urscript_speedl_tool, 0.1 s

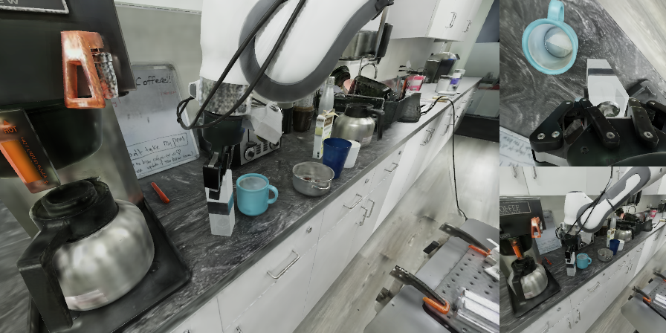R -71 249 358, -16 99 3, -15 0 -99, 47. Camera 368, -1 49 87, 100 2 0

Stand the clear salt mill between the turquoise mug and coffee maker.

speedl(in_tool([-0.001, -0.005, -0.003, 0.00, 0.00, 0.00]), a=5)
rq_move(235)
